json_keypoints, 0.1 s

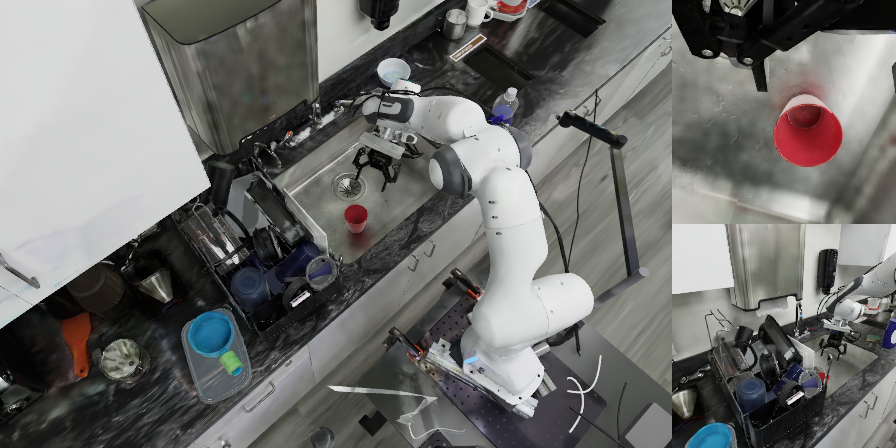R 587 -144 12, -20 59 -78, -95 -31 0, 88. Camera 46 510 1354, 34 -32 -89, -68 -73 0
{"arm": {"points": [610.5, -215.0, 105.7, 638.4, -127.0, 11.9, 535.7, -160.9, 11.9]}}

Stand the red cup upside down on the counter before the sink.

{"arm": {"points": [608.0, -195.7, 82.3, 634.3, -108.5, -12.7, 531.6, -142.5, -10.7]}}
